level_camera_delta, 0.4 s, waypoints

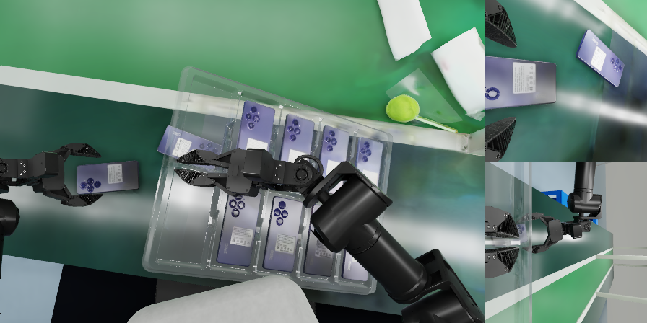R -124 762 117, -93 33 15, 16 0 99, 11. L -351 977 126, 64 76 7, 9 1 -100, 92. Camera 1011, 0 99 16, 100 0 0

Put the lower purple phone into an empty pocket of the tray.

R500500500500500500489 L640497552501529487501
